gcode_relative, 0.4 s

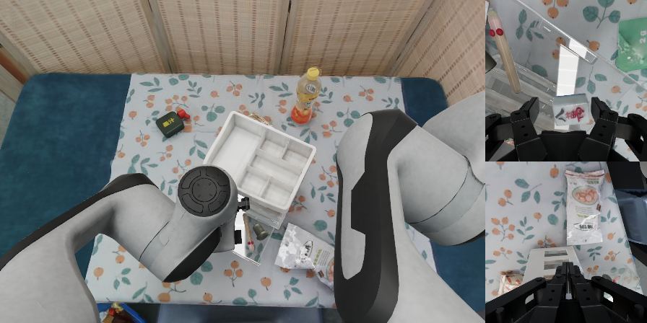R 359 -253 265, 0 26 -96, -86 49 13, 1. L 382 13 160, 19 2 -98, -5 100 1, 63. Camera 189 -43 869, 40 -1 -92, -5 -100 -1

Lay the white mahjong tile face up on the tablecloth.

T1 G91 G1 X0.0 Y0.0 Z0.0 A0.0 B0.0 C0.0 S0.4
T2 G91 G1 X4.7 Y0.7 Z-1.3 A0.2 B-3.8 C0.4 S63.5
